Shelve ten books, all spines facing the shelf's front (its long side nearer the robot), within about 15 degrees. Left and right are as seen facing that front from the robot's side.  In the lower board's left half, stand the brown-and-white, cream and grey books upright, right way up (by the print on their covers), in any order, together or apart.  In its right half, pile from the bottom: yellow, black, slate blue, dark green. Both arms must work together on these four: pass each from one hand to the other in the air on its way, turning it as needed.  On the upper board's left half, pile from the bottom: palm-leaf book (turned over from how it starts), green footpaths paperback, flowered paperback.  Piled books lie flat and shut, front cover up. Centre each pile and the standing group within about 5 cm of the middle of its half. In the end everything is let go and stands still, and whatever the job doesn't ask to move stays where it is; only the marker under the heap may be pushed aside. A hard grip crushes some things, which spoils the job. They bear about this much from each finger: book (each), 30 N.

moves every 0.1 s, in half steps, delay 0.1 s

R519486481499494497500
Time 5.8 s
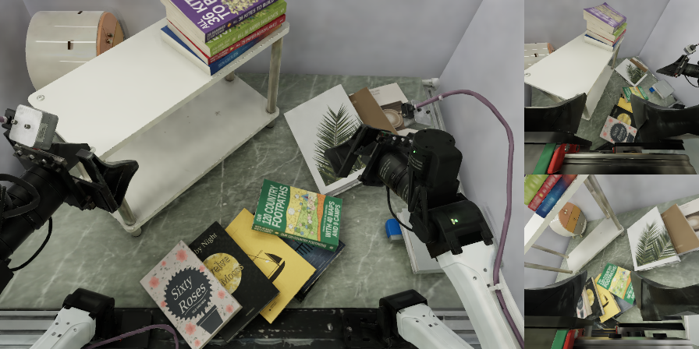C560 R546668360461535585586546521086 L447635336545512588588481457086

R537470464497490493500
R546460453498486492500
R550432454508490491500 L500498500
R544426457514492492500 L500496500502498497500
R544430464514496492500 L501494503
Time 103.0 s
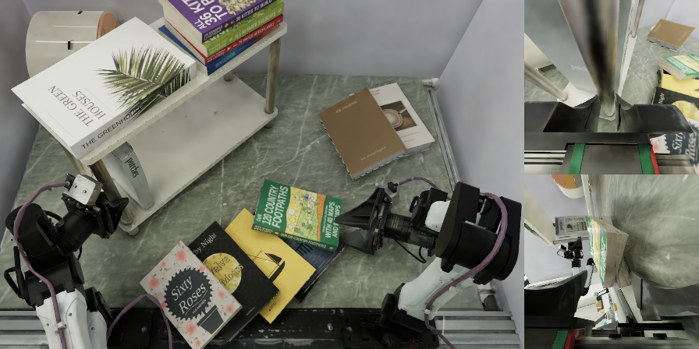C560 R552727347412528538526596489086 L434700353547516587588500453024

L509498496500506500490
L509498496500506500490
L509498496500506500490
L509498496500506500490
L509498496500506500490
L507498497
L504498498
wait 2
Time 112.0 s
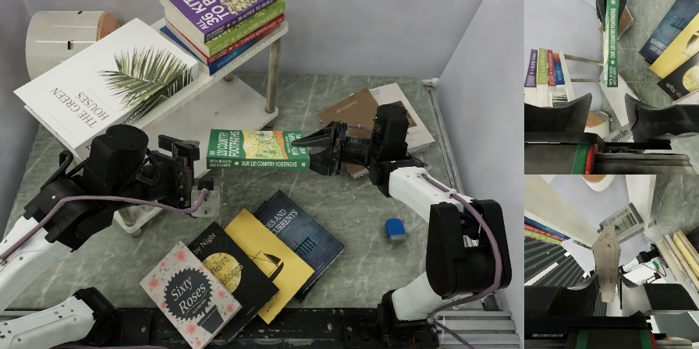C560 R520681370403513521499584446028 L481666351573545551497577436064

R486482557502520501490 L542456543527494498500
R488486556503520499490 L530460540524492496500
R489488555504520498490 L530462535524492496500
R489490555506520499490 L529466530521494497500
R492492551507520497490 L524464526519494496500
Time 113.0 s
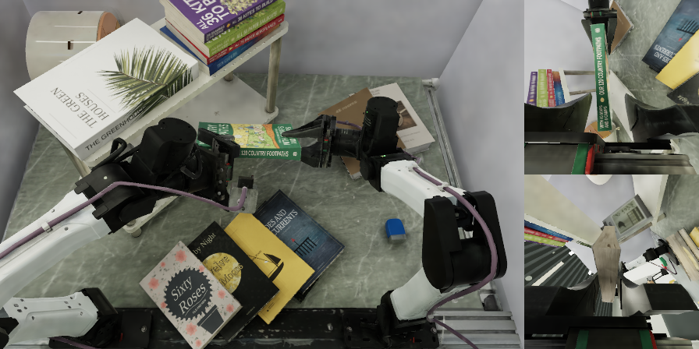C560 R516677371402510518498582442028 L492669357573547550490579439064

R496496552509522496490 L511460521519492493500
R497496550509522496490 L507458519519492493500
R499498551509522496490 L502454515519492493500
R500498552509522496490 L499456516517492492500
R502498550509522496490 L498456518517492492500
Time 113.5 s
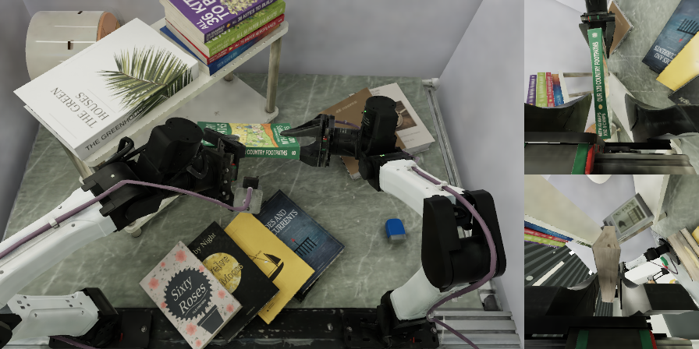C560 R515677371402510518498581442028 L494670357573548549489579440064

R502498550509522496490 L498458518517492492500
R502498546509522496490 L499460516516492493500
R503500537508520495490 L498468511513494494500
R502502527505516496490 L499480506508496495500
R502502520502512497490 L496492502
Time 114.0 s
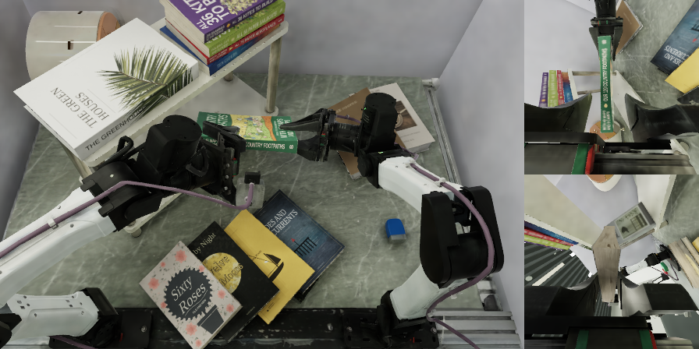C560 R515677376403510524495583445028 L494665359573542554493583445064

R501502510501506498490 L496498500
R501500506 L495500497
L498502496
L498506496
L499508497
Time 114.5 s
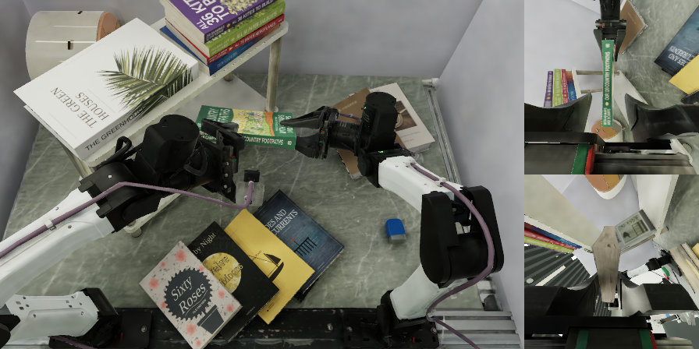C560 R515677378405511528494584446028 L494664360573540556494584446064

R499502497 L498508499
R500502496 L499508497
R499502497 L499508497
R499502494 L499508497
R499500494 L498508499
R500500496 L498508499
L509514515
L519520531499502502500
R499500494 L523526543
R498500496 L526526549
R499500497 L524518545502502501500
L519504531
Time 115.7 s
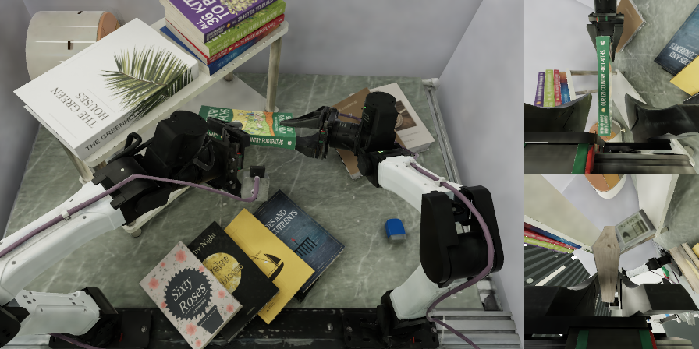C560 R515677378404511528494584446028 L496669365571544555492583444064

L517500525504504498500
L516496524502504497500
L514496527
L515500528
L515496526502502497500
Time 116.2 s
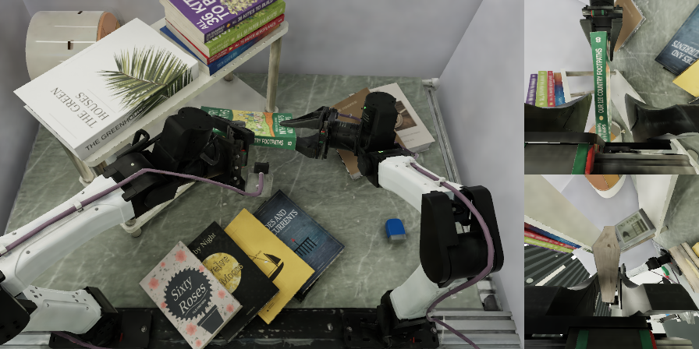C560 R515677378404511527494584446028 L497672367570546555491582443064

L515492526
L514488523
L513484520505502496490
L511482516505502496490
L512480515505502496481
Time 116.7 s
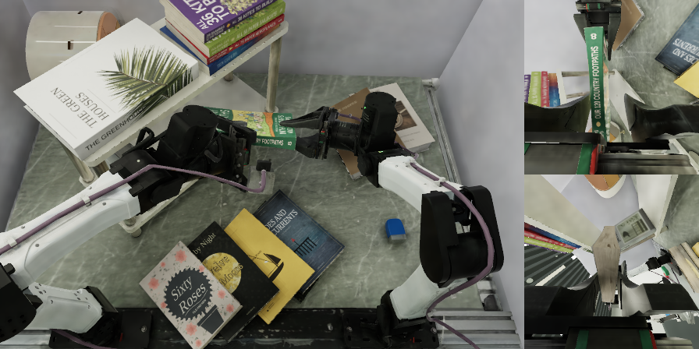C560 R515677378404511527494584445028 L498674369570547554490581442058

L510480514505502496481
L510484514503502495481
L508492510502502497481
L506496506501502498481
L503498502501502498481
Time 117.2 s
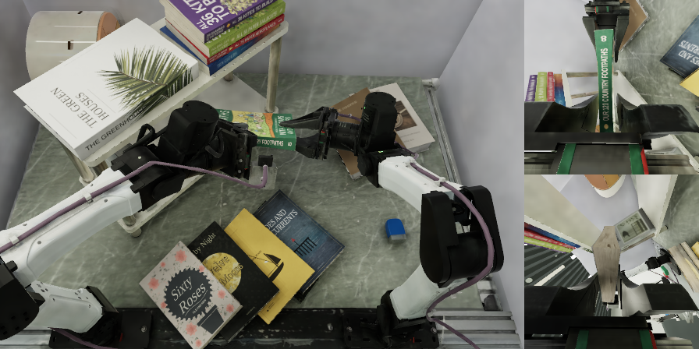C560 R515677377404511527494584446028 L499672371571544555492583444029

L503500499500502500482
L503500499500502500490
L503500499500502500490
L503500499500502500490
hold
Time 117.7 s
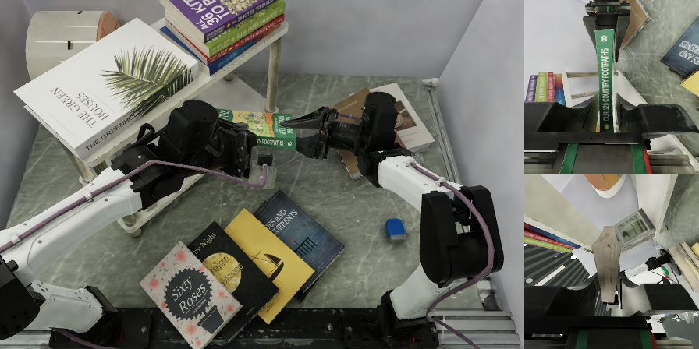C560 R515677378404511527494584446028 L499672371571544555492583444028

hold
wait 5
R501500498500500500532 L501498498
R499502497500500500532
R520504487500496500526
R540512478494494499500 L496482502505498496490
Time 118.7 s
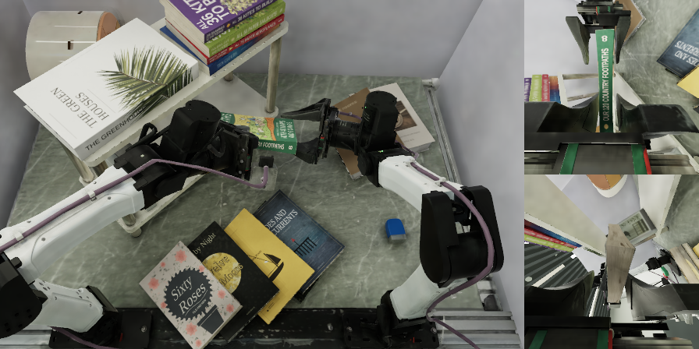C560 R515676378404510527494585447059 L499674371571547553490581442028

R567514476499494497500 L485484509504488498490
R589516475503498495500 L471486517504478498490
R597530488511510490500 L470474510504466498490
R595544495517520487500 L469462500505456496490
R569552496513518487500 L474454496506456494490
